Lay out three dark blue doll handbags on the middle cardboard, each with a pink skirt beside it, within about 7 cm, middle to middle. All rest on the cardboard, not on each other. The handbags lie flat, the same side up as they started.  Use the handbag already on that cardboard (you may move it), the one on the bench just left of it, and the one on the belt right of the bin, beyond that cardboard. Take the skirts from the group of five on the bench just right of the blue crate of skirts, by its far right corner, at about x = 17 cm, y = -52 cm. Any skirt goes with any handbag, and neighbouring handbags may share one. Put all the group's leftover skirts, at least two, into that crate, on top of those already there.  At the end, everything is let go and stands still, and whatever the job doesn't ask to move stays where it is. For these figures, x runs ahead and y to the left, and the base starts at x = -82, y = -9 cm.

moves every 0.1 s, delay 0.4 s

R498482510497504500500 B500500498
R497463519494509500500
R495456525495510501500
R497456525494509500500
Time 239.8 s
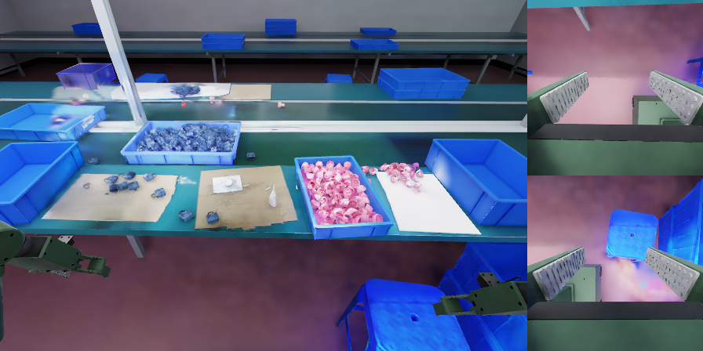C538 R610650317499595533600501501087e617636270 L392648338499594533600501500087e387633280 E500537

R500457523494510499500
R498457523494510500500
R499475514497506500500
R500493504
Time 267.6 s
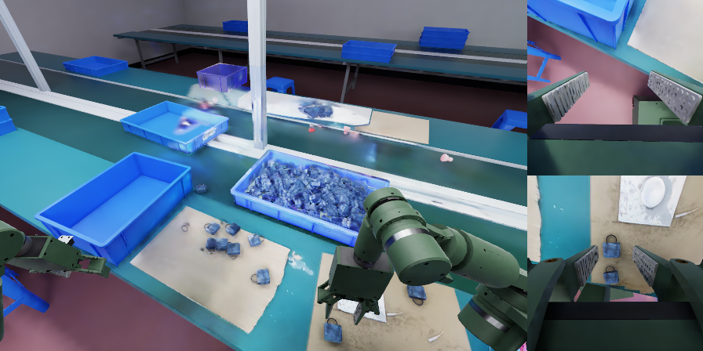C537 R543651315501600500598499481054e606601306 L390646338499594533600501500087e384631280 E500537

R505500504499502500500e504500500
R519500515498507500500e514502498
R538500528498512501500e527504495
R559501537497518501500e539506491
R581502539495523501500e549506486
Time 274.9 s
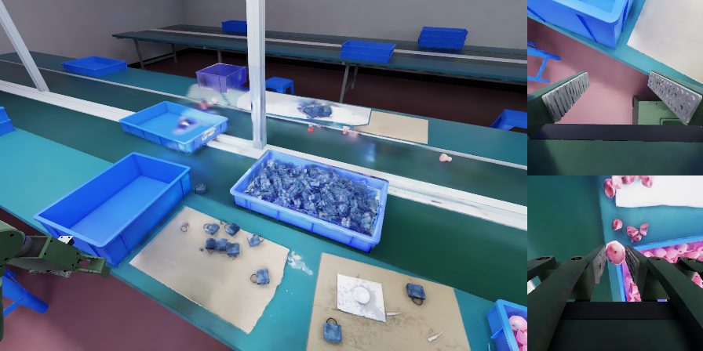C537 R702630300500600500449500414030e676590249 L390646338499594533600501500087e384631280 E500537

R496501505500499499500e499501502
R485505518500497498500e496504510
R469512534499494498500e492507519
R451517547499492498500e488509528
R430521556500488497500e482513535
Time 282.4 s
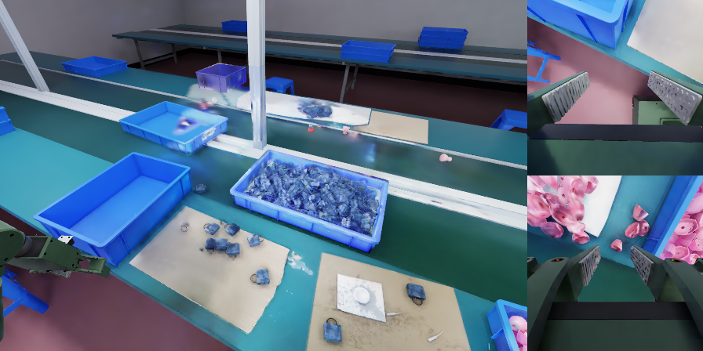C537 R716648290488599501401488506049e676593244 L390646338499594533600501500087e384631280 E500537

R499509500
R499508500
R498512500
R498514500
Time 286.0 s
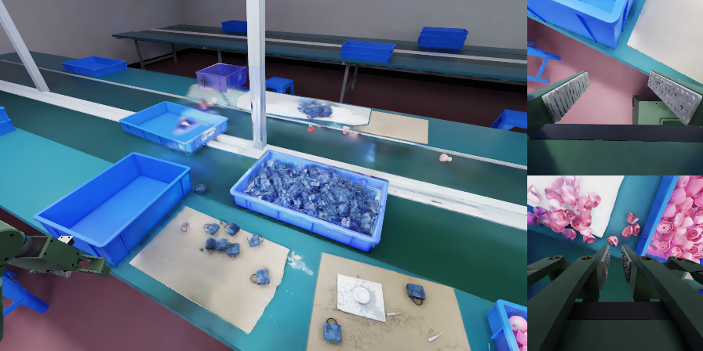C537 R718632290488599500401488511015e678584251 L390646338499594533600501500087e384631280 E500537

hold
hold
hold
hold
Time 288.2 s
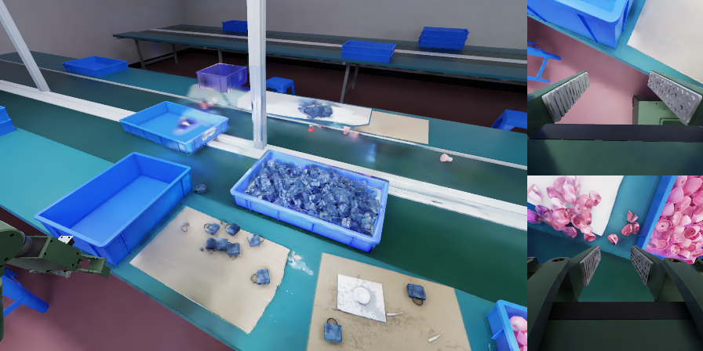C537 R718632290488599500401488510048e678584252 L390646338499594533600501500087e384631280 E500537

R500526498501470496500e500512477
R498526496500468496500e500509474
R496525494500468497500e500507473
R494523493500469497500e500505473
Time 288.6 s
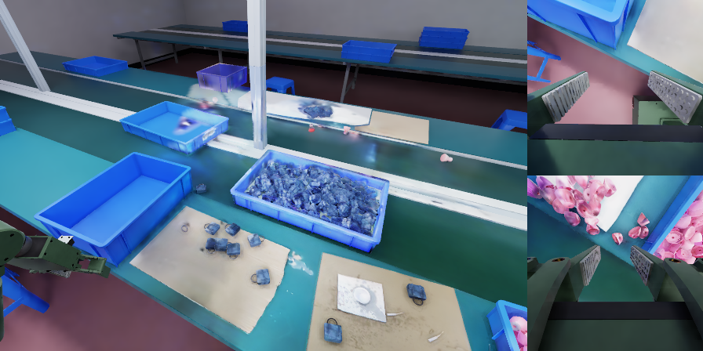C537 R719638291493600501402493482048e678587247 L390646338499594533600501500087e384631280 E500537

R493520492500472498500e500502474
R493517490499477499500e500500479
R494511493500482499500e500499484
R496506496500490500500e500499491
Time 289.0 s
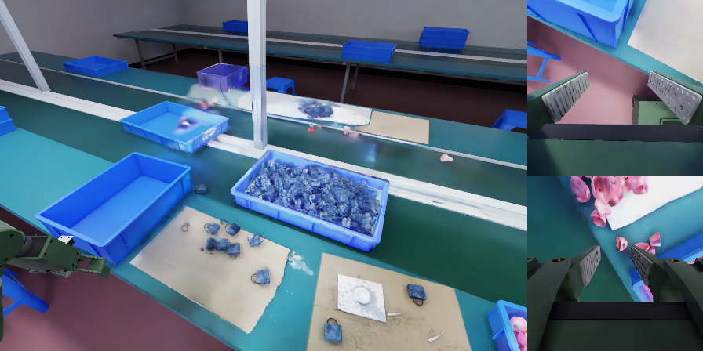C537 R718649290498600500422499437048e678591236 L390646338499594533600501500087e384631280 E500537

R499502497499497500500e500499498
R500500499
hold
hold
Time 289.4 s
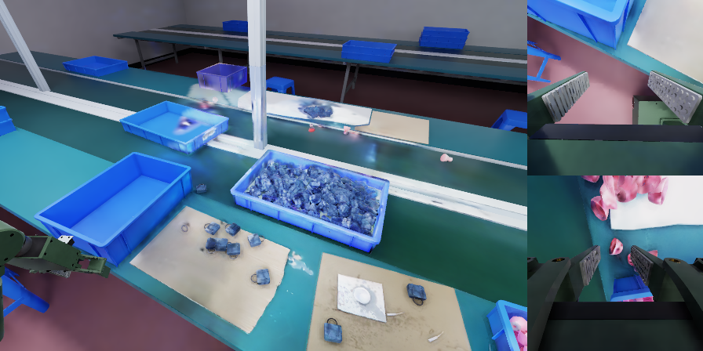C537 R715655288500600500445500416048e677591228 L390646338499594533600501500087e384631280 E500537

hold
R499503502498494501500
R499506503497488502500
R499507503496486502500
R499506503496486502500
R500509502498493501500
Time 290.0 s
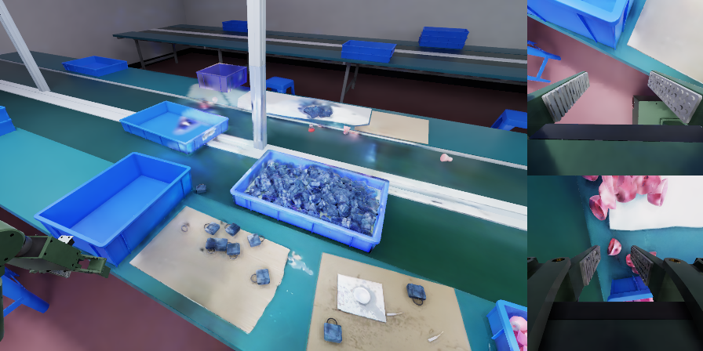C537 R715656287500600500447500415048e677591228 L390646338499594533600501500087e384631280 E500537

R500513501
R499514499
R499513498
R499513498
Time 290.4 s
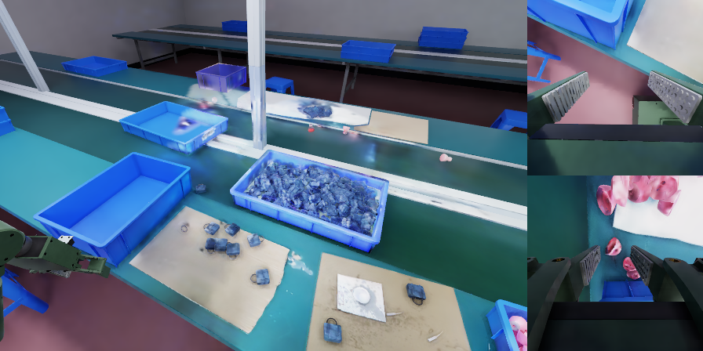C537 R715659289498600494466493406048e677591234 L390646338499594533600501500087e384631280 E500537

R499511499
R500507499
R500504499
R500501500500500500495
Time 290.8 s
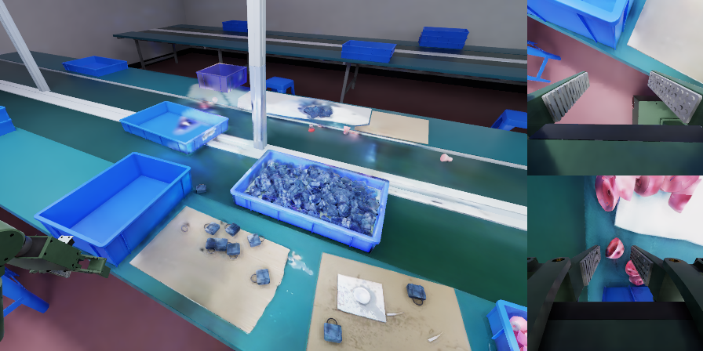C537 R715665288498600494466493406048e677592233 L390646338499594533600501500087e384631280 E500537

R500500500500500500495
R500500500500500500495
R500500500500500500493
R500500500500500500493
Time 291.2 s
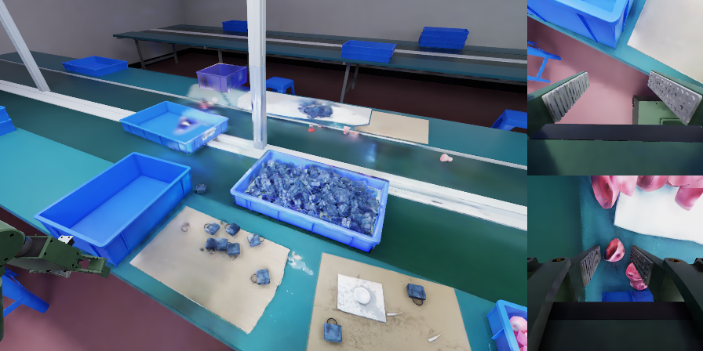C537 R714668288498600493466493406048e676593232 L390646338499594533600501500087e384631280 E500537

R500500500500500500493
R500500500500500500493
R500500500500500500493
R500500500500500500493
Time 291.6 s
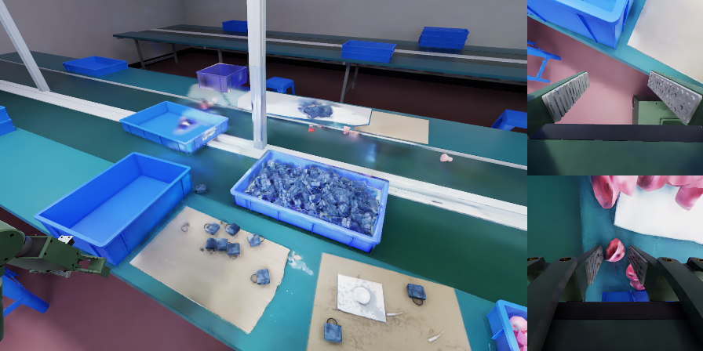C537 R714668288498600493466493406039e676593232 L390646338499594533600501500087e384631280 E500537

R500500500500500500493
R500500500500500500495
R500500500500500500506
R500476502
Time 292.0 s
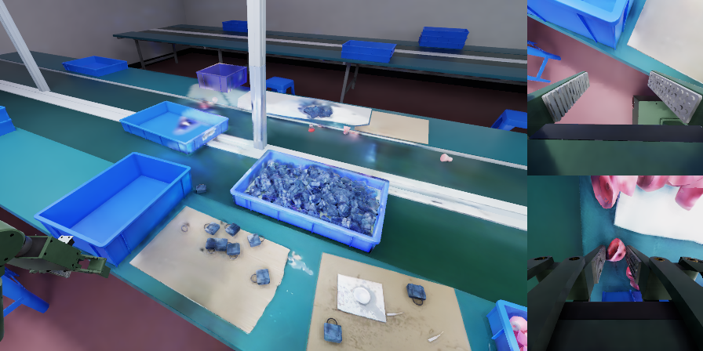C537 R714668288498600493466493406032e676593232 L390646338499594533600501500087e384631280 E500537

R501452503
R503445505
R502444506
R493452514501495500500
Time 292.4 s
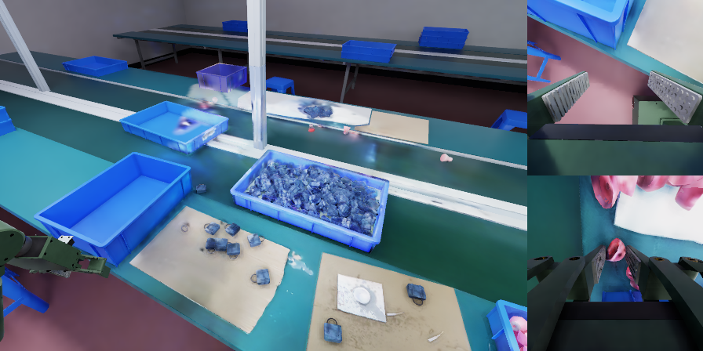C537 R714666288497600493466493406032e677592233 L390646338499594533600501500087e384631280 E500537

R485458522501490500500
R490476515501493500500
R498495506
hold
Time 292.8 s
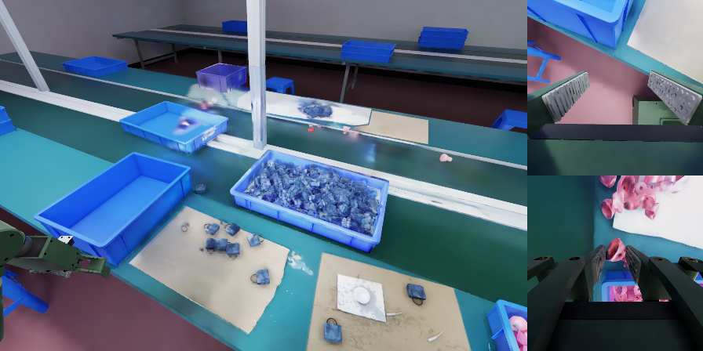C537 R714643290497600492468492406032e678587240 L390646338499594533600501500087e384631280 E500537

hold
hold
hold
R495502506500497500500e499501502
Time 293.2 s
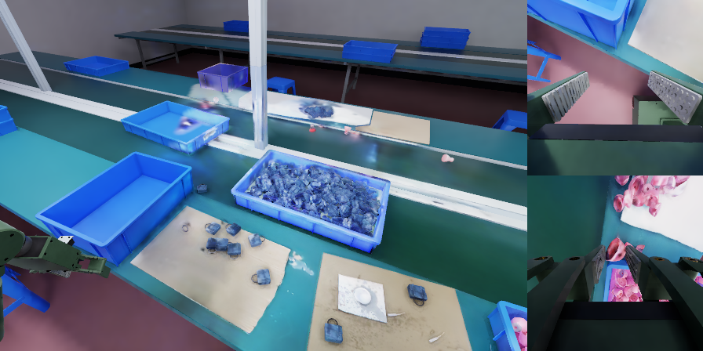C537 R711635294498600493475493403032e678585247 L390646338499594533600501500087e384631280 E500537

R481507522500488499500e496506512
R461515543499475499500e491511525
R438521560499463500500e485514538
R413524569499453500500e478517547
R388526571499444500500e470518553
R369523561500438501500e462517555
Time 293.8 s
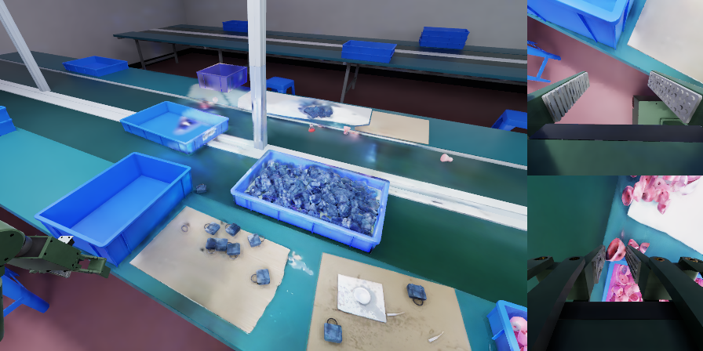C537 R705638301500600493489493401032e676587251 L390646339499594533600501500087e384631280 E500537

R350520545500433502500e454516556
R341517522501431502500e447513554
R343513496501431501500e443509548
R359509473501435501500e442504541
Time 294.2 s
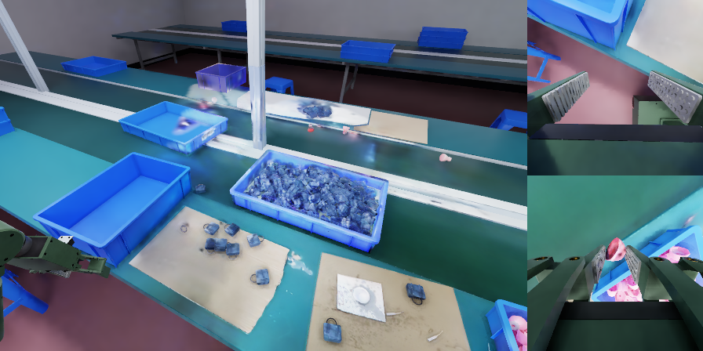C537 R663648331505600493561492422032e665594271 L390646338499594533600501500087e384631280 E500537

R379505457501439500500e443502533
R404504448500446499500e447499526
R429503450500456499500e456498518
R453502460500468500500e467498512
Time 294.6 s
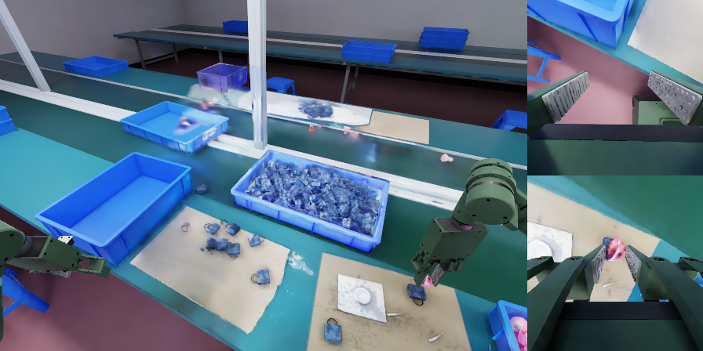C537 R597655337506600501599494514032e643599293 L390646338499594533600501500087e384631280 E500537

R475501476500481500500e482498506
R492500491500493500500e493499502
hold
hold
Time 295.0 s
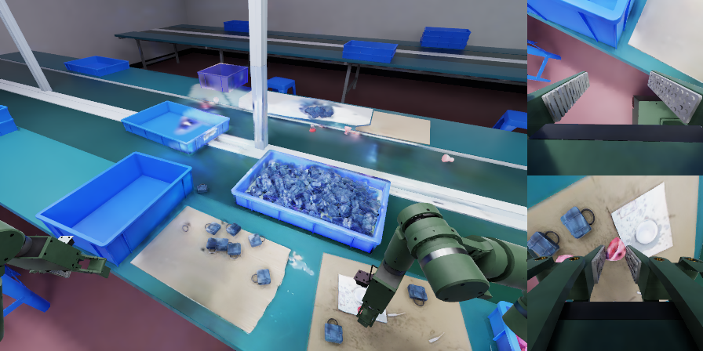C537 R560657318505600505566493575032e623599303 L390646338499594533600501500087e384631280 E500537

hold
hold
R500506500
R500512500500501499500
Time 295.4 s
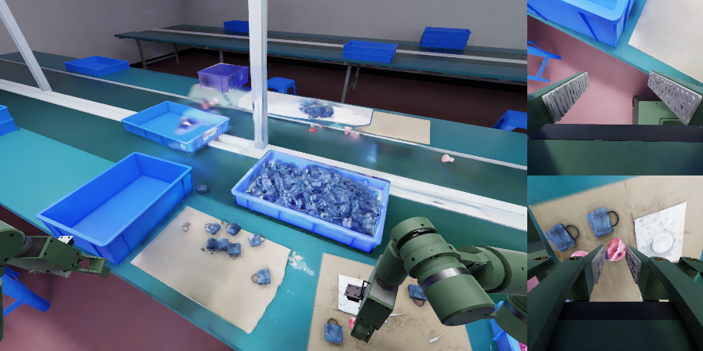C537 R554657312503600506553493585032e619599305 L390646338499594533600501500087e384631280 E500537

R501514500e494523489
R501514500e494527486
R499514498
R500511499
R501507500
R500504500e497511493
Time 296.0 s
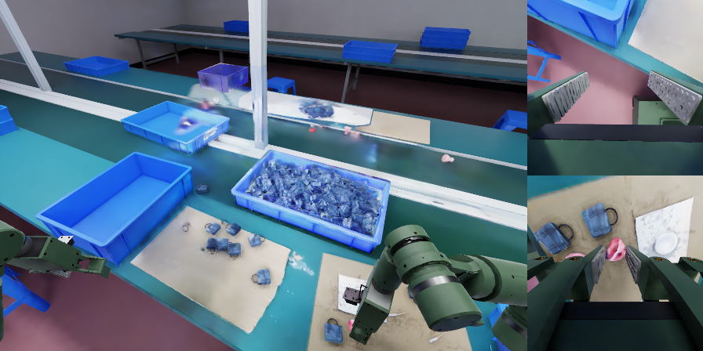C537 R554662312504600506553493584032e618604302 L390646338499594533600501500087e384631280 E500537

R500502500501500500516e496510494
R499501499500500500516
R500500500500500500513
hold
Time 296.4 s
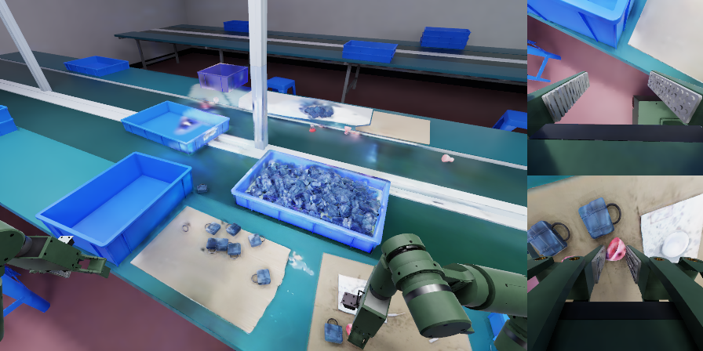C537 R554666312504600506553493584032e618608300 L390646338499594533600501500087e384631280 E500537

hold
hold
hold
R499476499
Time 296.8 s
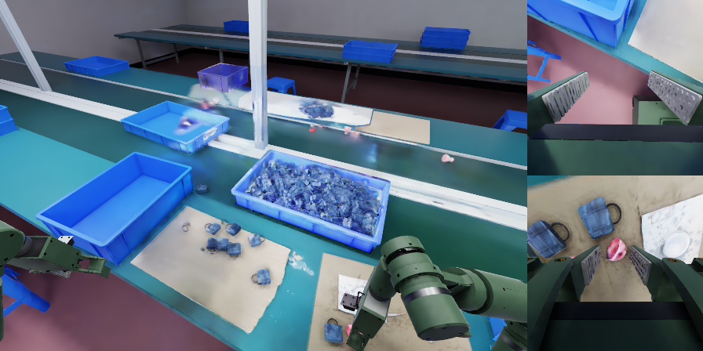C537 R554666312504600506553492585046e617610298 L390646338499594533600501500087e384631280 E500537

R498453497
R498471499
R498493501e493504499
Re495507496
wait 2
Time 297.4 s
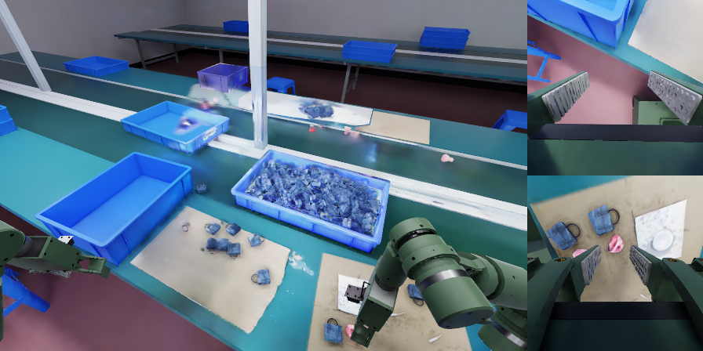C537 R554655311504600506553492585046e613606302 L390646338499594533600501500087e384631280 E500537

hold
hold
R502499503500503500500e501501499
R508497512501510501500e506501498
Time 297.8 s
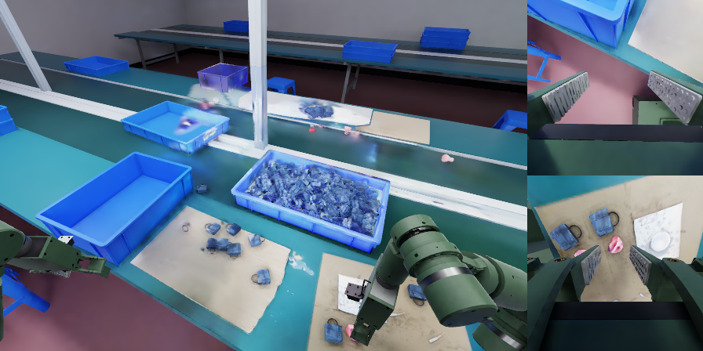C537 R553654311504600506553492585046e612607301 L390646338499594533600501500087e384631280 E500537

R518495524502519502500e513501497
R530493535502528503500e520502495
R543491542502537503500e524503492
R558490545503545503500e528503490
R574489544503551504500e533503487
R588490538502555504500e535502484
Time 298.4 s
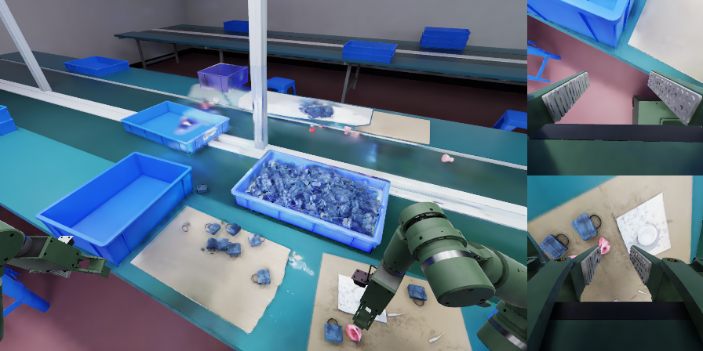C537 R559653319503600508570492571046e616608300 L390646338499594533600501500087e384631280 E500537

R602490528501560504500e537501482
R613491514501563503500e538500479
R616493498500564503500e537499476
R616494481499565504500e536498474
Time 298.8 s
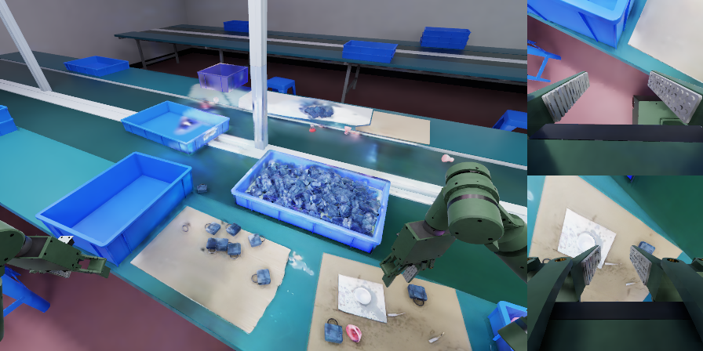C537 R588648338504599509600495506046e629609295 L390646338499594533600501500087e384631280 E500537

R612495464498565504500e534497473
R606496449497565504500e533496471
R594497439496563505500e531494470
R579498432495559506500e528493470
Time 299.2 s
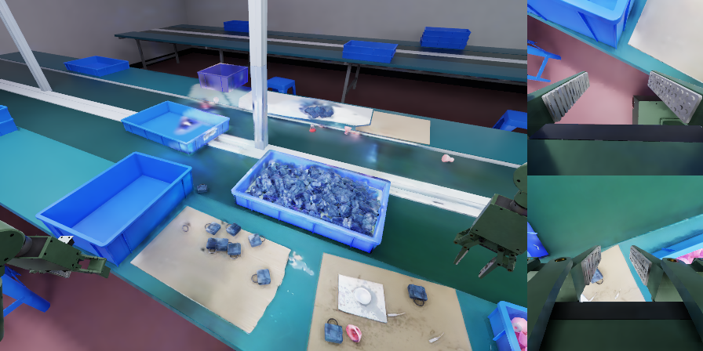C537 R637644341506600505561500421046e645609286 L390646338499594533600501500087e384631280 E500537

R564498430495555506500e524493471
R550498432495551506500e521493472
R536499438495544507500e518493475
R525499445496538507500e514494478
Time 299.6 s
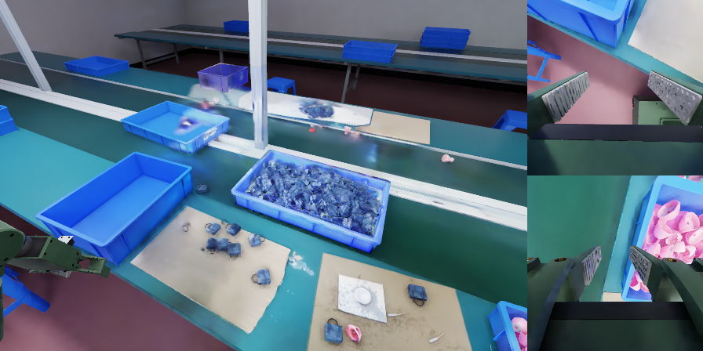C537 R680643318499600496468496405046e658607273 L390646338499594533600501500087e384631280 E500537

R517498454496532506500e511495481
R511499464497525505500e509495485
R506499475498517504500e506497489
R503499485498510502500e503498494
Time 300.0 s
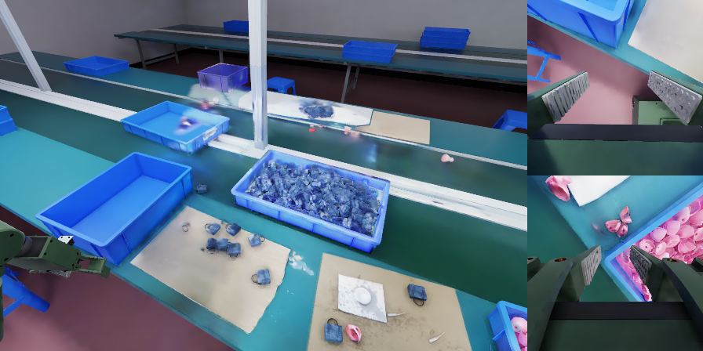C537 R700642289485599494413484453046e667604262 L390646338499594533600501500087e384631280 E500537

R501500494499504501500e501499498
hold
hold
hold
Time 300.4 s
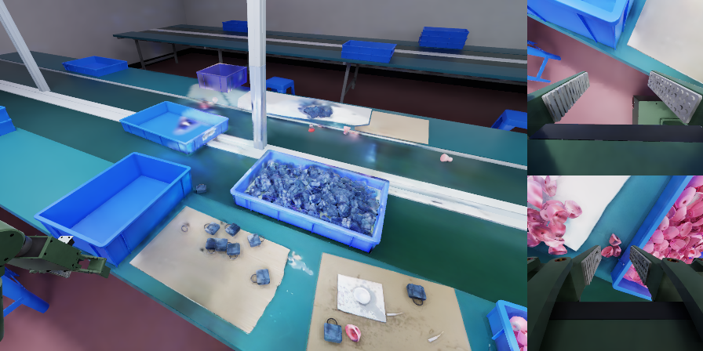C537 R704642276477597497404476483046e670602256 L390646338499594533600501500087e384631280 E500537

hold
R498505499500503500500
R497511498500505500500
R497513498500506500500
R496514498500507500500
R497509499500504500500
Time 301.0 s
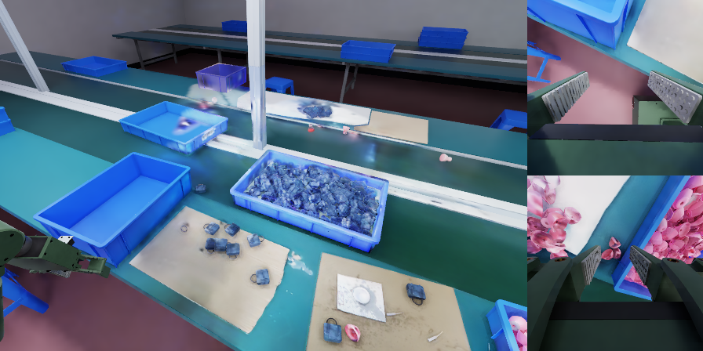C537 R704642274476597497404476488046e670602255 L390646338499594533600501500087e384631280 E500537

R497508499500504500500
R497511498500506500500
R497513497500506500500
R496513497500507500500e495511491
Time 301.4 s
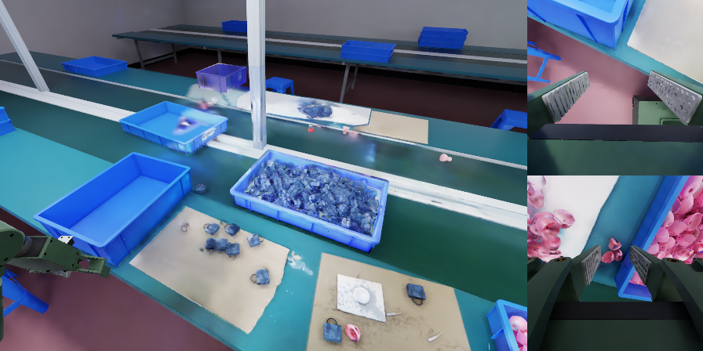C537 R703647274476597499403476496046e668607254 L390646338499594533600501500087e384631280 E500537

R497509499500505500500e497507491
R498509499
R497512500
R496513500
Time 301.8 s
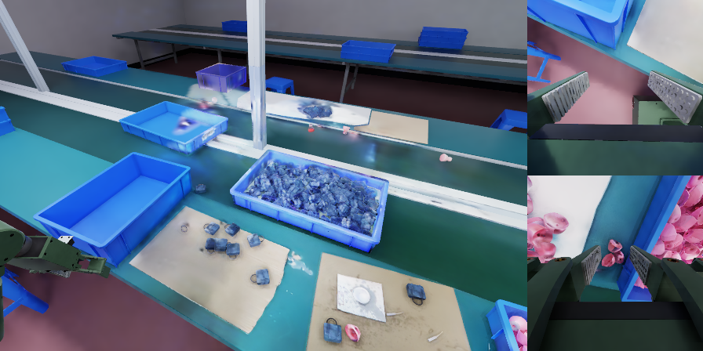C537 R702652273476597501403476502046e666610253 L390646338499594533600501500087e384631280 E500537

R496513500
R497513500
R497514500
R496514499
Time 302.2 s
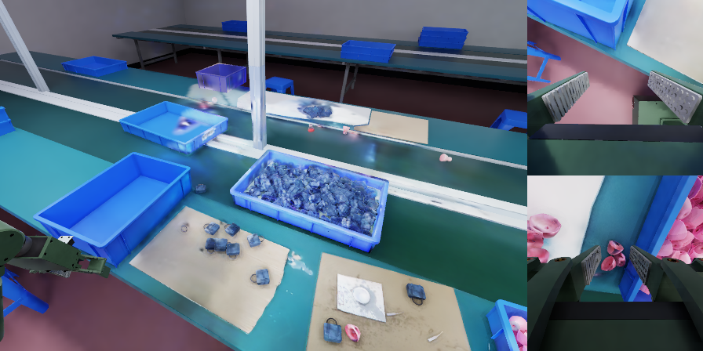C537 R701656273476597502403476507046e664614251 L390646338499594533600501500087e384631280 E500537

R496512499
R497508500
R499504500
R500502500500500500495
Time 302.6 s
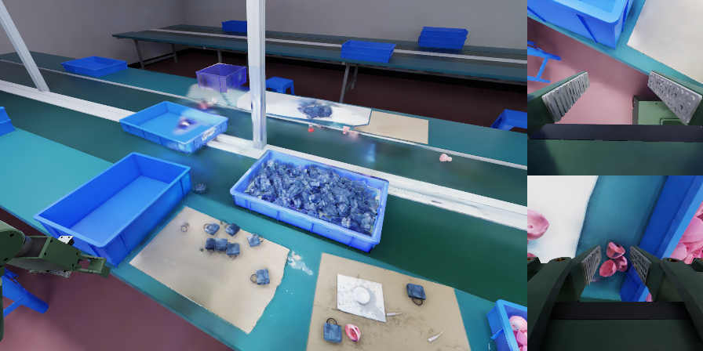C537 R699663273476597502403476507046e661618249 L390646338499594533600501500087e384631280 E500537

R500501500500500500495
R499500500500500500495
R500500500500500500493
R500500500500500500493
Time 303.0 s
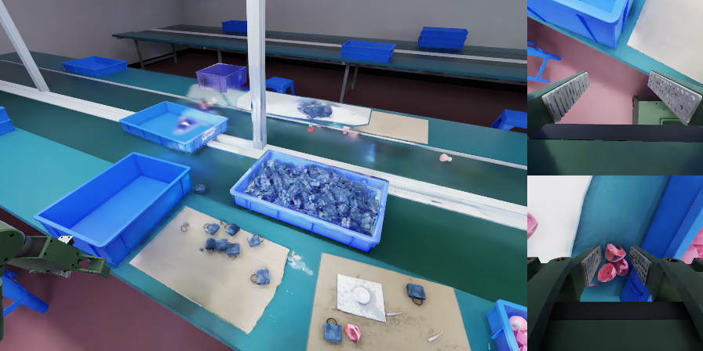C537 R698666273476597502403476507046e660619249 L390646338499594533600501500087e384631280 E500537

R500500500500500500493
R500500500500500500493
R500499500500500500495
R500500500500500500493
